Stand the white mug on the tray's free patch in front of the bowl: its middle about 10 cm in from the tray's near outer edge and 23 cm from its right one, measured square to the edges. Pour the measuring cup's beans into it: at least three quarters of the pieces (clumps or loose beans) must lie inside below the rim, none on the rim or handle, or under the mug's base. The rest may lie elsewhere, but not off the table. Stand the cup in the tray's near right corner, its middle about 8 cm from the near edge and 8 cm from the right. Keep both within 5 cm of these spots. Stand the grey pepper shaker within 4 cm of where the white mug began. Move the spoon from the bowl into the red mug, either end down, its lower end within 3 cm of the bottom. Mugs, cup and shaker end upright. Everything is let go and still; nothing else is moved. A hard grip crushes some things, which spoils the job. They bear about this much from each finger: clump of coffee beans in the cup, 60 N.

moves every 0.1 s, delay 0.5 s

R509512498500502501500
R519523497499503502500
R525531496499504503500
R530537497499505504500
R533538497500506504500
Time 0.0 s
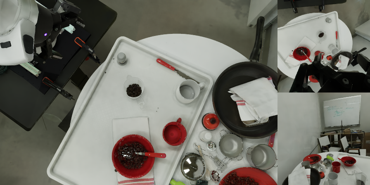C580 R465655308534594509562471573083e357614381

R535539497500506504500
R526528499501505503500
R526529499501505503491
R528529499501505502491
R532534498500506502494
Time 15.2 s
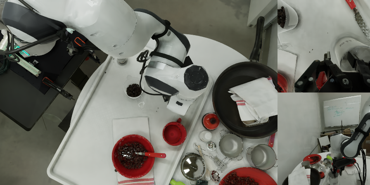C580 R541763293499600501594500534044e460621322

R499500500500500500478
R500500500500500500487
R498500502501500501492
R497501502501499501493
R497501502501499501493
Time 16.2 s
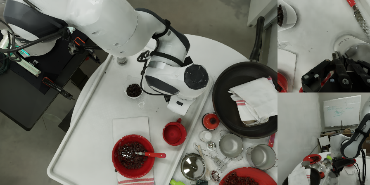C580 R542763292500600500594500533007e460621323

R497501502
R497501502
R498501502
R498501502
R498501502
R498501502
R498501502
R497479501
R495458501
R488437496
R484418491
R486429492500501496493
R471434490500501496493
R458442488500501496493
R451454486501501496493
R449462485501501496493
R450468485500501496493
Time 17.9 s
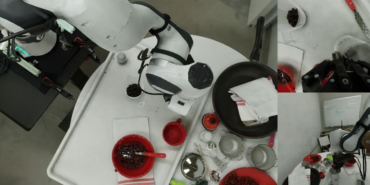C580 R539752290496600500594504534007e455616325

R464474490500500496493
R466478490500500496493
R466481488499500495493
R462483485499501495493
R470483486499501494493
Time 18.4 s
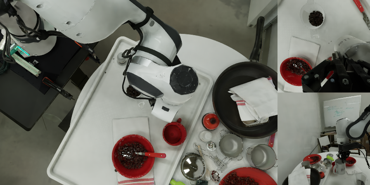C580 R524738284496600501594504534007e442605328

R470485484498501493493
R469487483498501493493
R465489481498501493493
R472489484498501494493
R471490483497501494493
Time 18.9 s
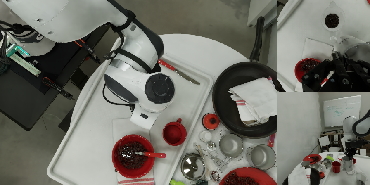C580 R508737280494600502594505535007e433600330

R471491482497501493493
R467493480497501493493
R474491483497501493493
R472492482496501494493
R471493481496501494493
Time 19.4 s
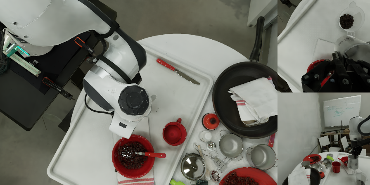C580 R494738275494600504594505534007e428598330

R467496479496501494493
R474494481496501494493
R473496480496501494493
R472498480496501494493
R468500478496501494493
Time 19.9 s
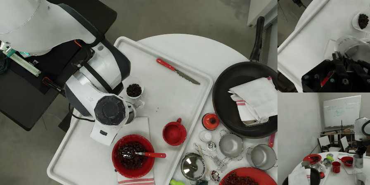C580 R481741270494600504594504534007e424597330

R475498480496501494493
R475503480496501494493
R476509479496501494493
R473515477496501495493
R479512478496501496493
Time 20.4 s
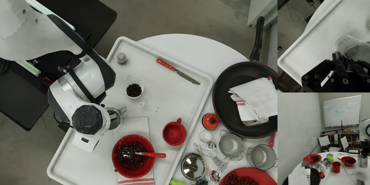C580 R468745266495600504594504534007e422597328

R484516479495501496493
R491516481495501496493
R494517483495501496493
R496515483495501496493
R498510483495501496493
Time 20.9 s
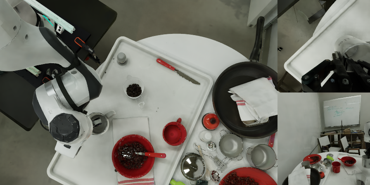C580 R455750262496600505594502534007e421598325

R501507484495501496493
R504504484495501497493
R507502484495501497493
R508501484495501496493
R508499484495501496493
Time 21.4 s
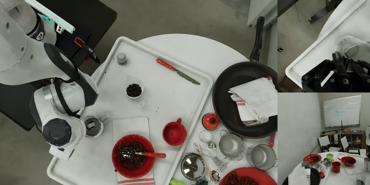C580 R449759260497600505594501534007e424601318

R508501484496501496493
R507503485496501497493
R507503485496501497493
R507503485496502497493
R506503485496502498493
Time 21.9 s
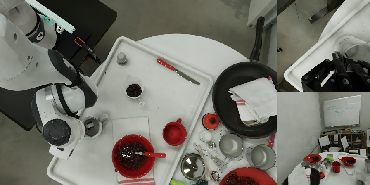C580 R448763260497600504594501535007e426604315

R506503486496502498493
R506503486496502498493
R506503486496502498493
R506503486496502498493
R506503486496502498493
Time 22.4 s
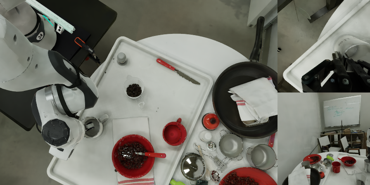C580 R448763260498600504594500535007e426604314

R503502491496502498493
R501502496496502498493
R501502496496502498533
R501502496496502498533
R501501495496502498531
R503499493496502498522
R504496491495502497514
R504495490495502497505
R503495493496501498500
R501496496
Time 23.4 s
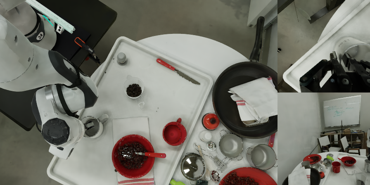C580 R448764261498600505594501535022e426604314

R500497498
R500497500
R500498501
R500498501
R500498501
